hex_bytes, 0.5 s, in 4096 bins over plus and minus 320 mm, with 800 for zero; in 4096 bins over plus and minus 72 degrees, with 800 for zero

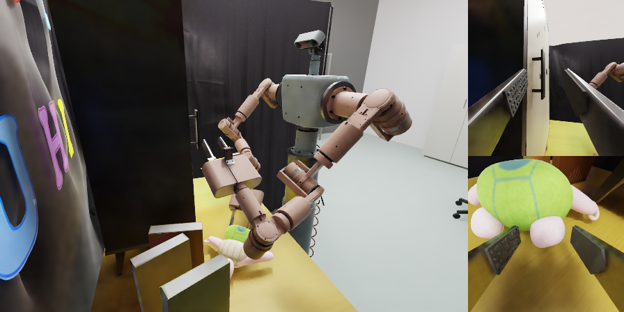R 22 657 875, -27 58 -77, -95 -1 32, 70. L -67 220 720, -45 -47 76, 86 0 51, 48. Camera 724, 0 34 94, 100 0 0

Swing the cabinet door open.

81980C71E8048017FF2868008008008008008006E7
